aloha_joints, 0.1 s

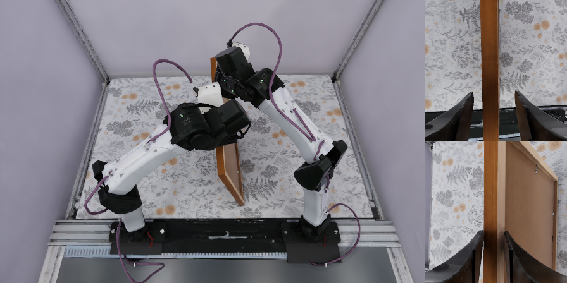R joints 42 112 131 -57 17 42, 389 21 331, 73 31 -61, 6 -92 -40, 25. L joints -66 101 129 -89 -37 -65, 214 14 339, 69 -10 -71, 6 -98 20, 50. Camera -158 19 959, 49 2 -87, 1 -100 -2
[-1.153, 1.763, 2.243, -1.560, -0.639, -1.134, 0.57, 0.730, 1.959, 2.286, -0.998, 0.290, 0.733, 0.29]

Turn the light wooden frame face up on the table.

[-1.183, 1.729, 2.219, -1.576, -0.649, -1.162, 0.58, 0.730, 1.959, 2.286, -0.998, 0.290, 0.733, 0.24]
